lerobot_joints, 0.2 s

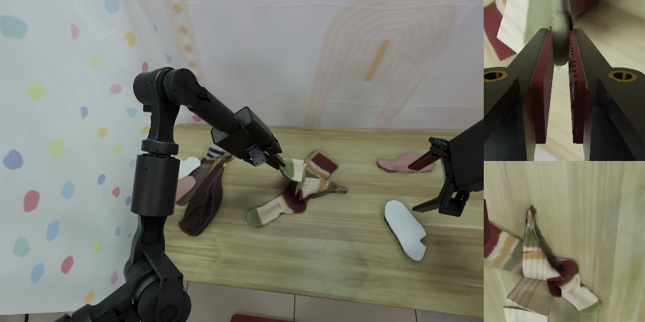R joints -49 69 109 -98 47 135 124, 491 -249 206, 1 23 -97, -100 4 0, 84. L joints 6 116 -143 -60 -158 -107 -37, 569 41 132, 8 -42 -90, -37 83 -42, 8. Camera 246 18 807, 42 15 -89, 12 -99 -11
{"right_j1.pos": -49.0, "right_j2.pos": 69.1, "right_j3.pos": 109.5, "right_j4.pos": -97.5, "right_j5.pos": 47.0, "right_j6.pos": 134.5, "right_j7.pos": 123.8, "right_grip.pos": 98, "left_j1.pos": 6.1, "left_j2.pos": 115.5, "left_j3.pos": -143.3, "left_j4.pos": -59.8, "left_j5.pos": -157.9, "left_j6.pos": -106.8, "left_j7.pos": -36.9, "left_grip.pos": 10}

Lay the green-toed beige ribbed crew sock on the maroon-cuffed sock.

{"right_j1.pos": -49.0, "right_j2.pos": 68.7, "right_j3.pos": 109.1, "right_j4.pos": -97.3, "right_j5.pos": 47.2, "right_j6.pos": 134.3, "right_j7.pos": 124.0, "right_grip.pos": 100, "left_j1.pos": 11.1, "left_j2.pos": 115.5, "left_j3.pos": -136.9, "left_j4.pos": -60.9, "left_j5.pos": -158.3, "left_j6.pos": -108.0, "left_j7.pos": -38.4, "left_grip.pos": 0}
